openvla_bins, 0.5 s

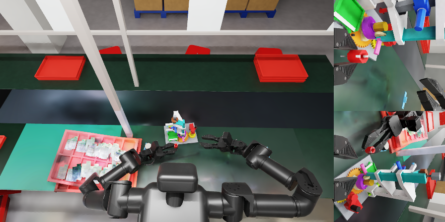R 232 193 1199, -77 -3 64, 43 -77 48, 36. L 57 257 1302, 83 -14 54, 46 73 -50, 23. Camera 1319, -2 -53 -85

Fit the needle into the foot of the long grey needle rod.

161 121 137 128 145 152 88 126 91 153 135 144 144 0
